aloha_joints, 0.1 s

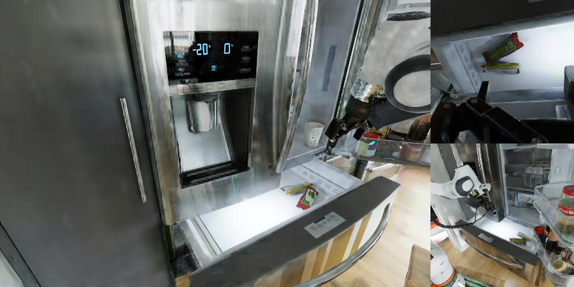R joints -17 -34 3 -149 -12 131 20, 409 -139 465, 21 -26 -94, 48 87 -13, 88. Camera 268 547 747, 65 -63 -43, -70 -71 -2
[-0.294, -0.589, 0.046, -2.609, -0.214, 2.287, 0.344, 1.00]

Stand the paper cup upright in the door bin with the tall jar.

[-0.378, -0.509, 0.060, -2.574, -0.284, 2.405, 0.459, 1.00]
